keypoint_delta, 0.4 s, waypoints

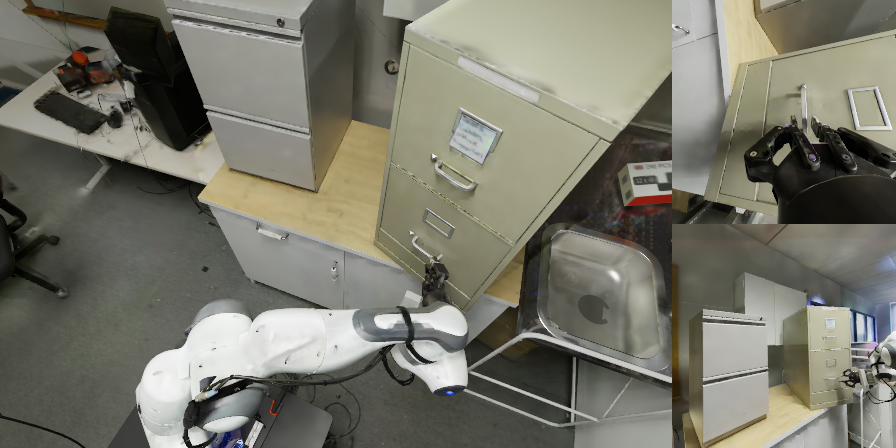R 246 894 464, 8 22 97, 17 -96 21, 36. Camera 1109, -1 83 55, 100 1 0

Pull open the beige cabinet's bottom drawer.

R492494513492502501497494501
